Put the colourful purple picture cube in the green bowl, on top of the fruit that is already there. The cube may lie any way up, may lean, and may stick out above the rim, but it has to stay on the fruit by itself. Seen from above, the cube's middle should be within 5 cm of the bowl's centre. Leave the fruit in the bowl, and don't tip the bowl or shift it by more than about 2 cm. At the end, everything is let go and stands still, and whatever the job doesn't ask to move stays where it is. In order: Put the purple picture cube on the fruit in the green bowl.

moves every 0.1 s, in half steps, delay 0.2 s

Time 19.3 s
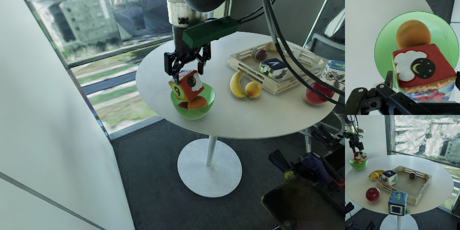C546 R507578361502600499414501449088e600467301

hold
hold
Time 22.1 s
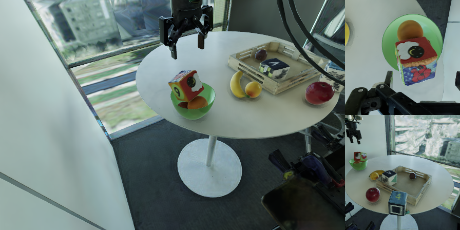C546 R507556361502600499414501450088e604463297

hold
hold
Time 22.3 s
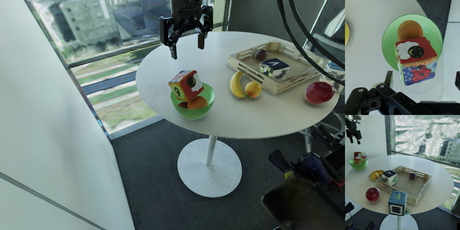C546 R507556361502600499414501449088e604463297

hold
hold
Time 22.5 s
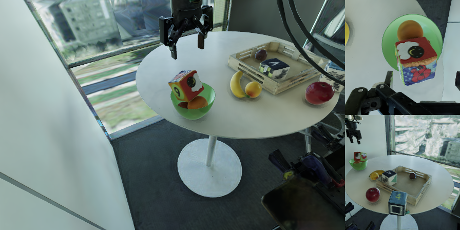C546 R507556361502600499414501449088e604463297

hold
hold
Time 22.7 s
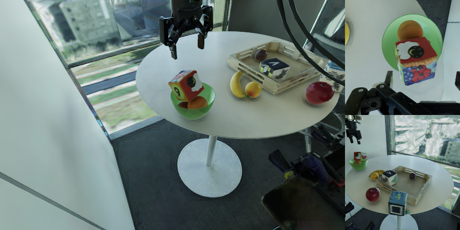C546 R507556361502600499414501449088e604463297

hold
hold
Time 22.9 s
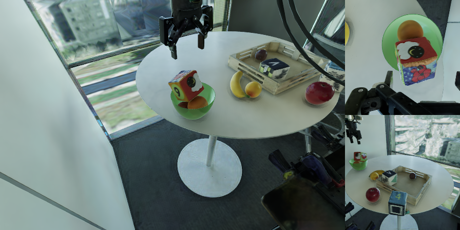C546 R507556361502600499414501449088e604463297

hold
hold
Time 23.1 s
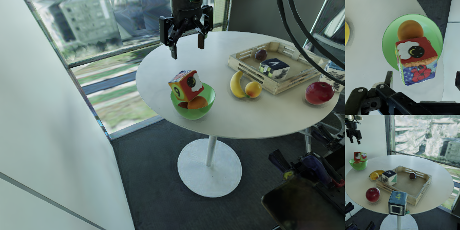C546 R507556361502600499414501449088e604463297

done
